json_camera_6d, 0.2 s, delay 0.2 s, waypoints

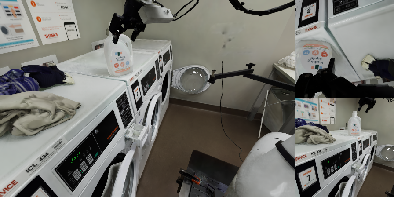R -95 -225 542, -41 53 74, -66 39 -65, 84. Camera 349, 0 -85 -53
{"arm": {"position": [-0.095, -0.225, 0.542], "rotation": [0.632, 0.753, -0.183, -0.655, 0.393, -0.645], "gripper": 0.084}}

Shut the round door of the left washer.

{"arm": {"position": [-0.085, -0.160, 0.525], "rotation": [0.666, 0.717, -0.207, -0.643, 0.412, -0.645], "gripper": 0.084}}
